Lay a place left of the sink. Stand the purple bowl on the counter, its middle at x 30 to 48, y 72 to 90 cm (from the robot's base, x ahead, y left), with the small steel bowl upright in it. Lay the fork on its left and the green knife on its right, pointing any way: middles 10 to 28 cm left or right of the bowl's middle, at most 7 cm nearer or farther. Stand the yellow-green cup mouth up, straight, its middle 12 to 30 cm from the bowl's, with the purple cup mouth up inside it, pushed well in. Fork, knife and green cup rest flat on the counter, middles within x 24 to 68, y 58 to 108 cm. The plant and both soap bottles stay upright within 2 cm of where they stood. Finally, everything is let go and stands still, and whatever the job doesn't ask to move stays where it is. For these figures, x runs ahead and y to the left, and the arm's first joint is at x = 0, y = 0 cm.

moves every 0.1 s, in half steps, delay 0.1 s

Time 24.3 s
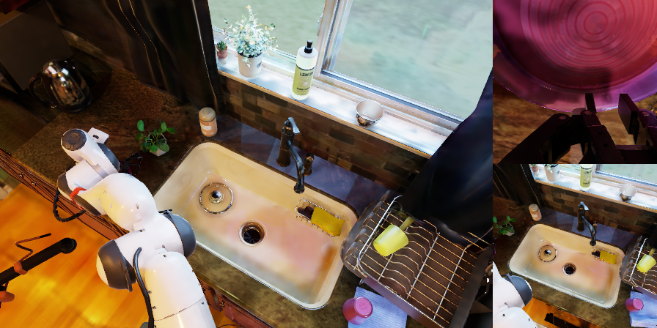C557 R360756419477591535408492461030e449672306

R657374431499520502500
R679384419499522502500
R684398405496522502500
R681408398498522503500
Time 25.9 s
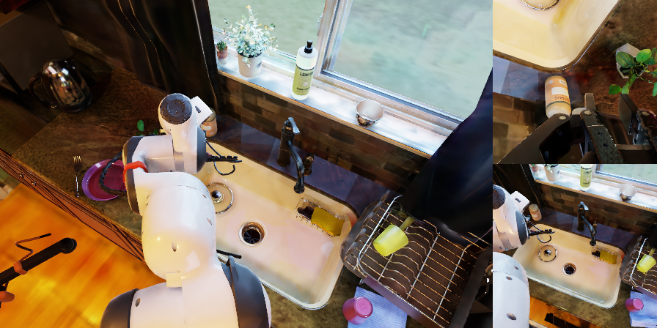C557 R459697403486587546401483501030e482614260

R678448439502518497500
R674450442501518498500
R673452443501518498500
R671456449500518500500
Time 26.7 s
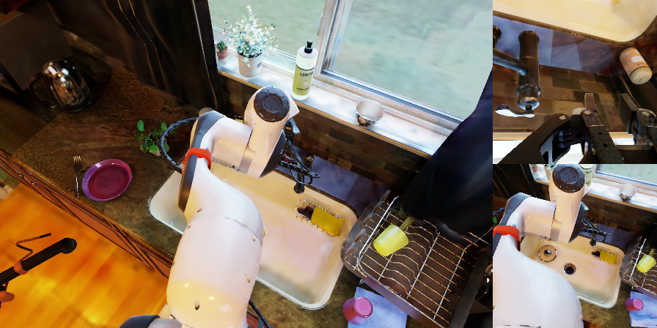C557 R511680396494586551404482519030e486612248

R673466491499518502500
R674474504499518502500
R678482513499518502500
R680488524501518503500
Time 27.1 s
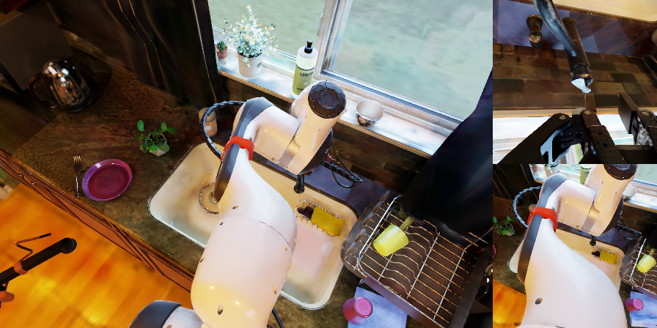C557 R541672393498585553407480530030e491613251

R684492529501518503500
R685496535499518504500
R686500540498518503500
R689504547498518503500
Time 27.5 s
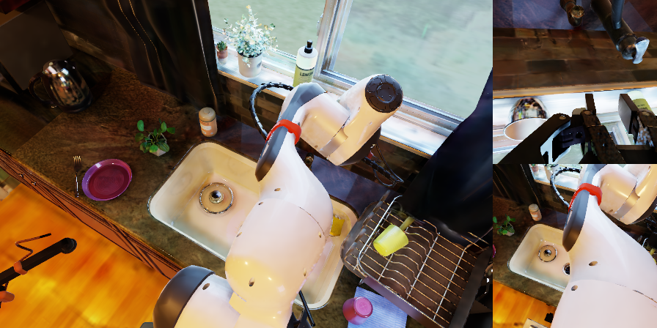C557 R568669396502584554411477539030e500617262

R690506552499520502500
R683516557501518503500
R675522561501516503500
R639532562499512502500
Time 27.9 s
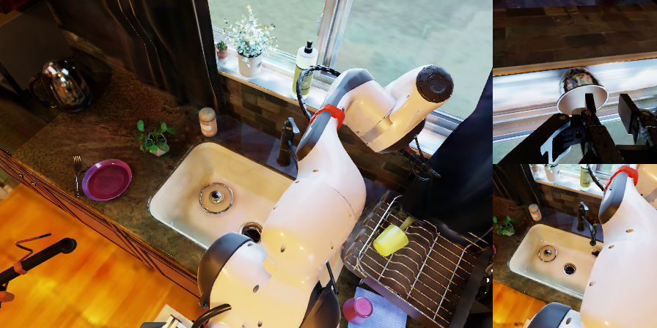C557 R594669402505584554415476546030e511626275

R607540560499508502500
R569532545500506500500
R544520528500506500500
R528506511499506502500
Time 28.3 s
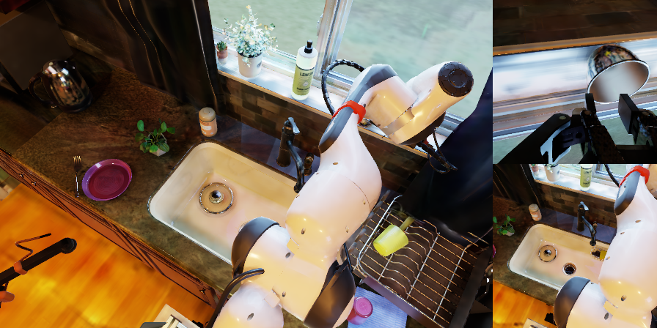C557 R604674409506584554415477547030e520637284

R520498499499508504500
R520498491499508504500
R522502488499510504500
R518508490499508504500
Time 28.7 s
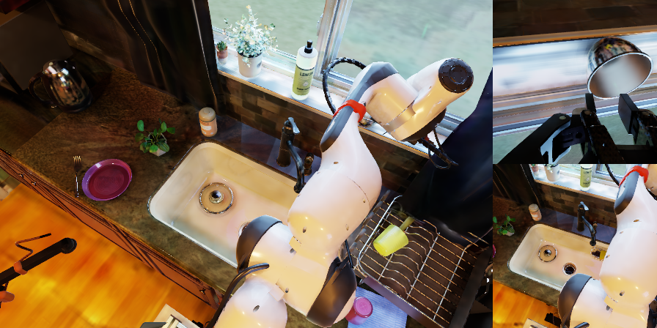C557 R606673410507584554415476547030e522640287

R510510495
R503508499
R496504502
R496500502
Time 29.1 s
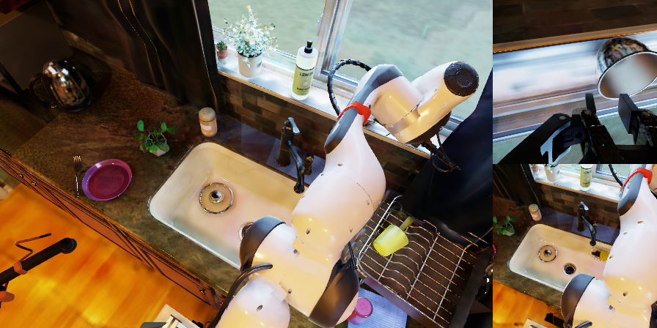C557 R608675409506584554417475549030e523641286

hold
hold
R502498497
hold
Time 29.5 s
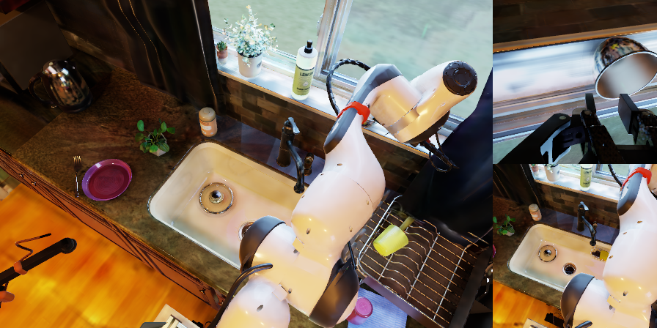C557 R607675410506584554417475549030e523641287

hold
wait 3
R498518506
R497538512
R498554518
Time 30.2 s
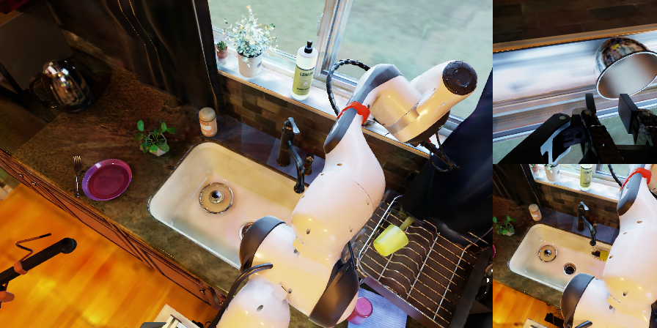C557 R607675410506584553417475549030e523642287

R501562524
R505560529
R505556532
R505548532
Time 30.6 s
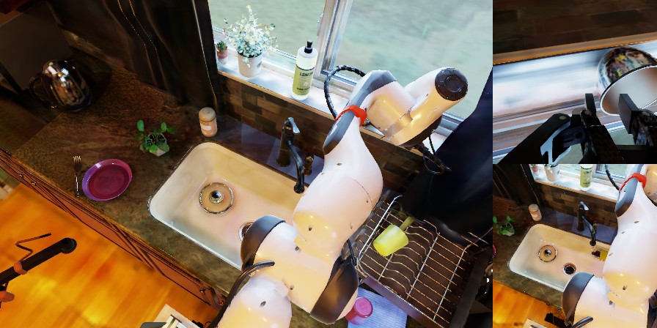C557 R607684412505585553417474549030e524644289

R507542533
R506526528503500495500
R506514523503500495500
R505504518503500495500
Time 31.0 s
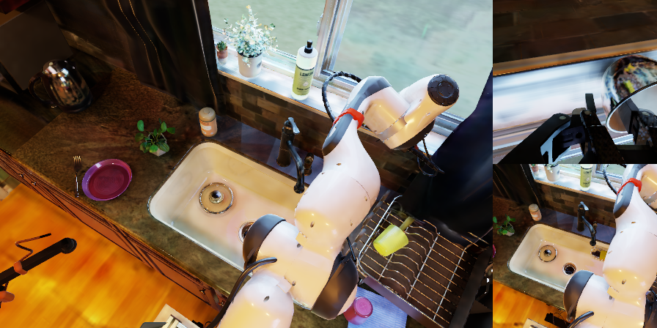C557 R607689415505585552417474550030e524646290

R505500515503500495500
R503500514503500495500
R503500514
R502502511
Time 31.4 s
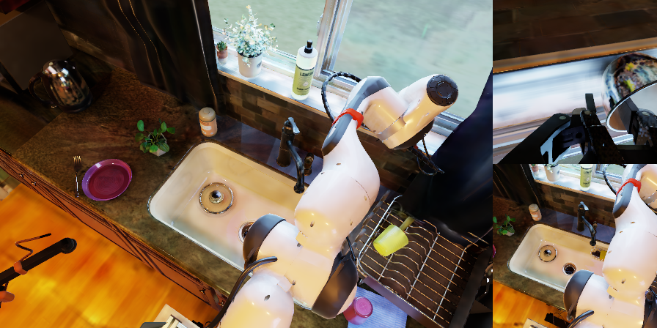C557 R607689416506584553417475549030e525647291

R502504508
R503504502
R504502501
hold
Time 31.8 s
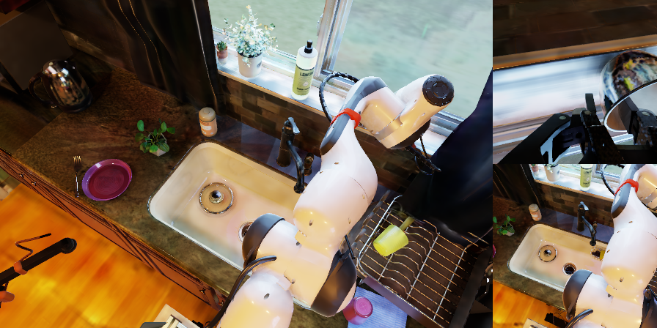C557 R607689417507584554417475549030e524647291

hold
hold
hold
hold
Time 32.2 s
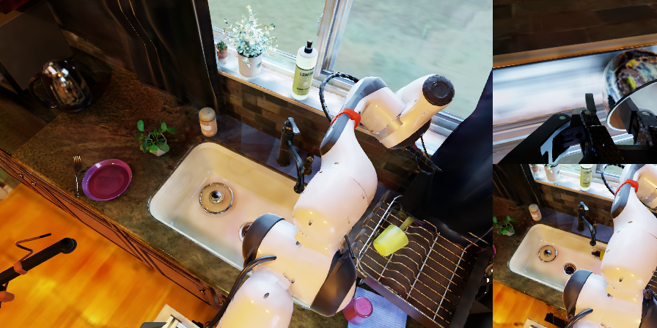C557 R608689417508584554417476550030e524647291

hold
R498500499500498500470
R498500499500498500470
R498500499500498500473
R498500499500500500483
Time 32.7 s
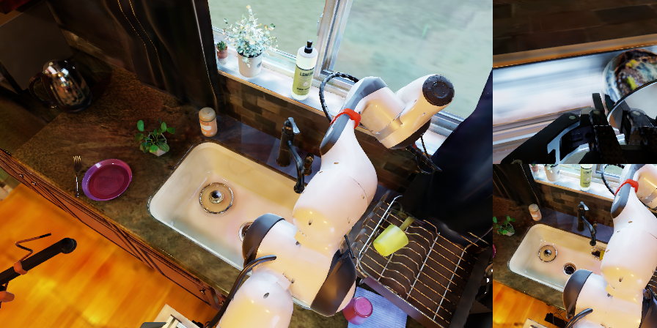C557 R608689417507584554416476549012e524647291

R498500499500500500493
R498500499500500500493
R498500499500500500493
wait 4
R495480492
R493458488
R491446485
R489436481
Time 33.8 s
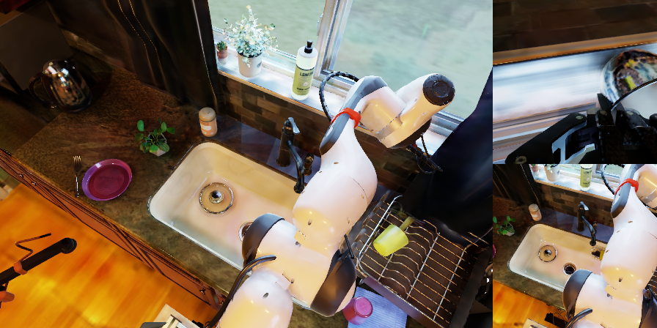C557 R608686417508583555416476549007e524647291

R489452481
R489470483
R492486487495500504493
R493494488495500504493
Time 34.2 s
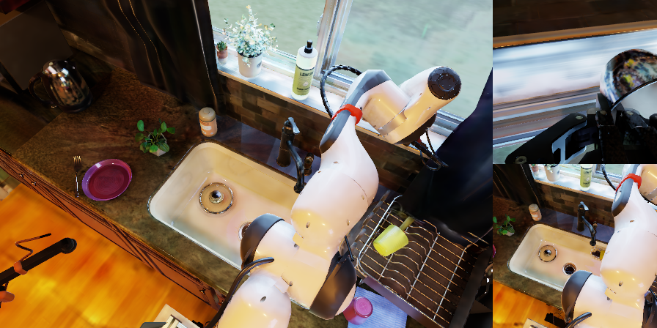C557 R607681416508583555416476548007e523645290

R495496490
R498494492
R500494493
R502496494
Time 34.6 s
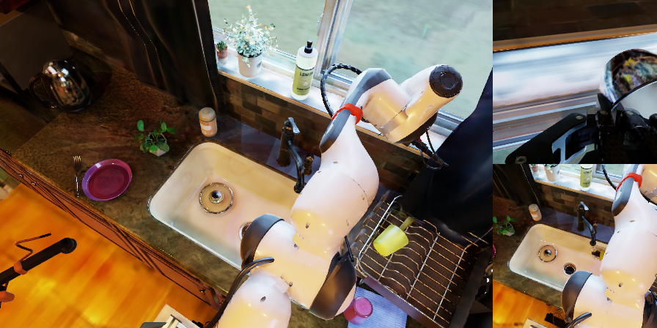C557 R606681415507584554415476548007e523645290

R503498495
R502500497
hold
hold
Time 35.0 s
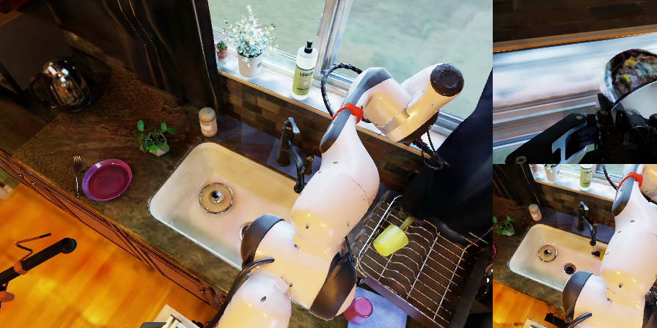C557 R607680414507584553416476549007e523644289

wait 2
R474496488
R451492473
R411486447
R374480425
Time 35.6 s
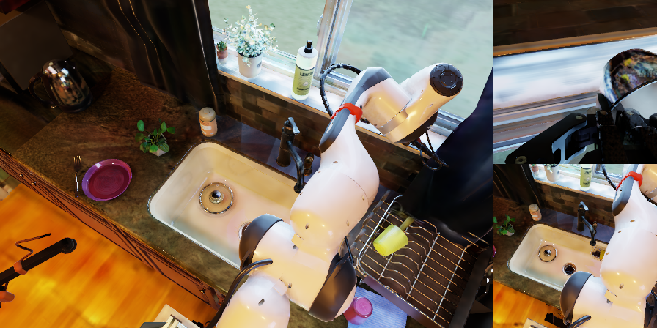C557 R603679413507584553416476549007e520639286

R338482408
R315490391
R301520384496498502493
R297554379494498506493
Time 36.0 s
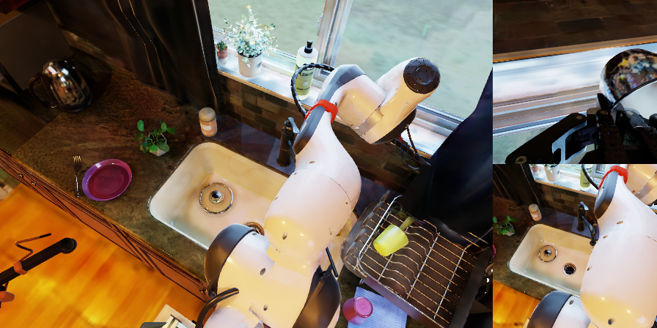C557 R581667406508583556415476547007e507624273

R298578392494496506493
R302570412499494502493
R307554434503494499493
R310542450504492498493
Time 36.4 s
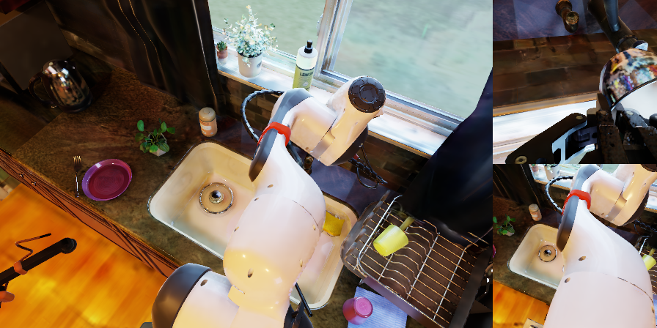C557 R551677396503585552414476544007e495614257

R315542465505490496493
R322546480507490497493
R327550490506490499493
R332552498506490499493
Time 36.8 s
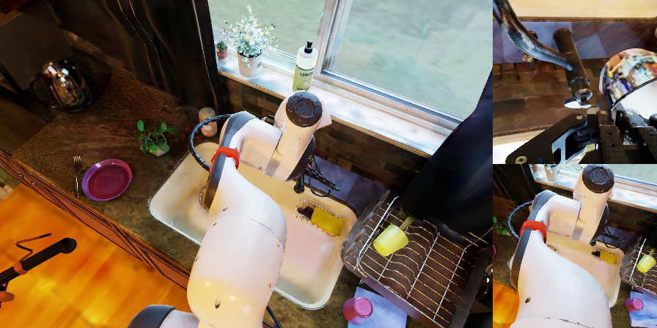C557 R525682394500586552411476539007e488612248

R333552503506488499493
R334550509507488500493
R335548512507488500493
R336548513507488500493
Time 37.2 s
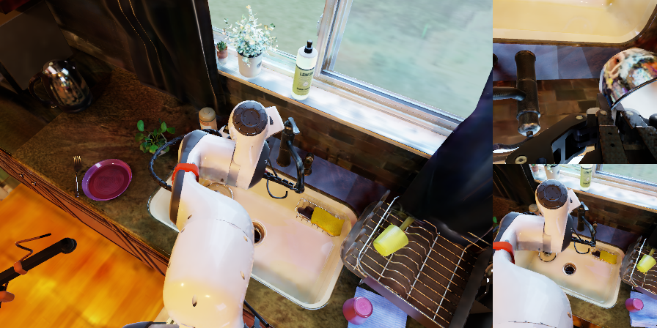C557 R497690395496586551408476532007e485611247

R336548517507488500493
R335552522507488500493
R335556526506488502493
R334560528506488502493
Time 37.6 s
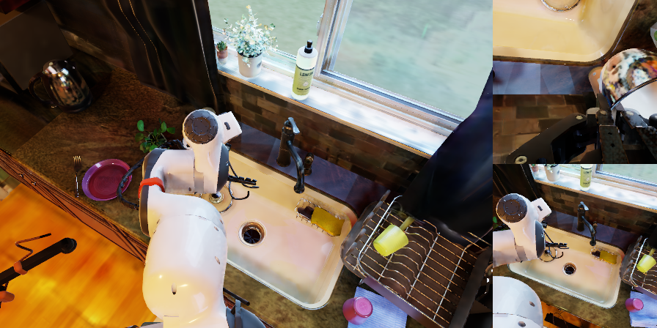C557 R467697396492585551406477524007e482612251

R334566531505488503493
R334568535505488503493
R334570542504488505493
R332574546504486505493
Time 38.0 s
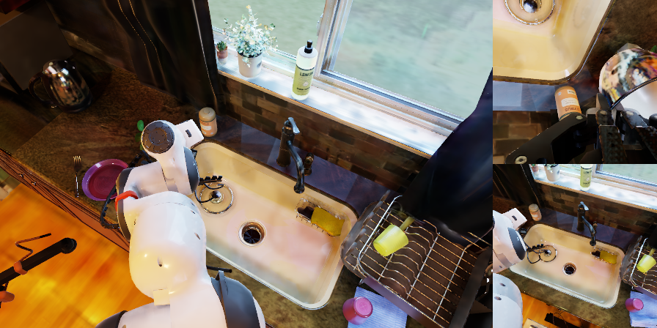C557 R444706396490585551404478518007e479614258

R332580546504486505493
R331586547504486505493
R331592547504486505493
R332596548504486505493
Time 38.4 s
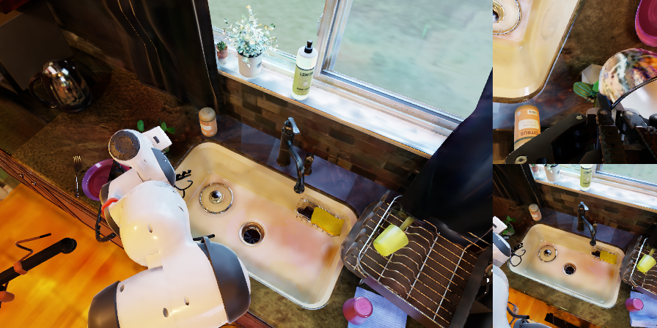C557 R419718398486586550403478510007e475619270

R337602549504486505493
R337606549504486505493
R350608548506486506493
R358606546506486506493
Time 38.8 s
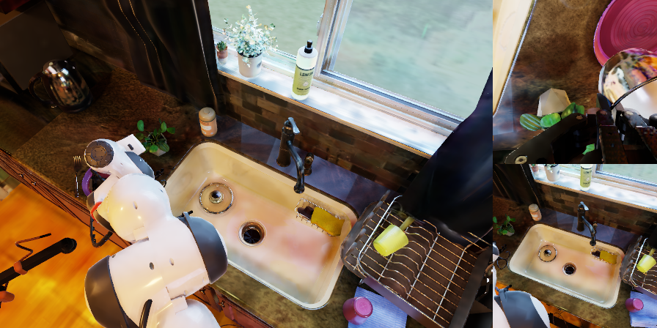C557 R393734401481586547403477502007e465630285

R393594543507490504493
R423582538505494503493
R454570534505496503493
R470562528507498504493
